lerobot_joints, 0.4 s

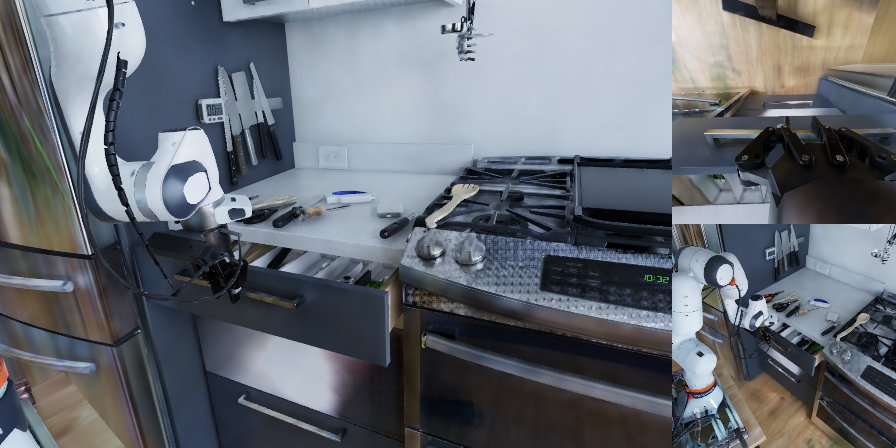R joints 21 14 2 -150 -7 174 15, 420 189 -86, 12 5 -99, -24 97 2, 43. Camera 39 -502 318, 68 65 -33, 68 -73 -6
{"j1.pos": 20.9, "j2.pos": 14.3, "j3.pos": 2.2, "j4.pos": -150.3, "j5.pos": -7.2, "j6.pos": 173.6, "j7.pos": 15.1, "grip.pos": 49}

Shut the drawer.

{"j1.pos": 20.0, "j2.pos": 21.2, "j3.pos": 1.7, "j4.pos": -141.3, "j5.pos": -7.7, "j6.pos": 178.3, "j7.pos": 13.3, "grip.pos": 49}
